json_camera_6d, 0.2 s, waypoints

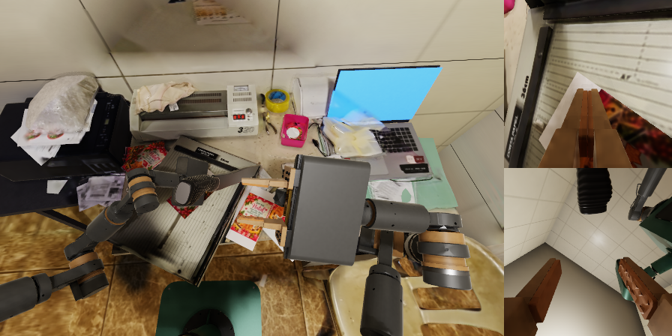R -4 44 314, -99 -12 -9, -13 99 10, 43. L -133 57 798, 50 13 85, -12 99 -8, 0. Camera 793, 0 -49 -87
{"right": {"position": [-0.004, 0.044, 0.314], "rotation": [-0.077, -0.111, 0.991, -0.125, 0.987, 0.101], "gripper": 0.043}, "left": {"position": [-0.133, 0.057, 0.798], "rotation": [0.855, 0.061, -0.515, -0.119, 0.990, -0.079], "gripper": 0.000}}

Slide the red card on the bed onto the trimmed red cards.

{"right": {"position": [-0.004, 0.044, 0.313], "rotation": [-0.077, -0.111, 0.991, -0.125, 0.987, 0.101], "gripper": 0.043}, "left": {"position": [-0.133, 0.058, 0.800], "rotation": [0.854, 0.060, -0.516, -0.117, 0.990, -0.078], "gripper": 0.000}}
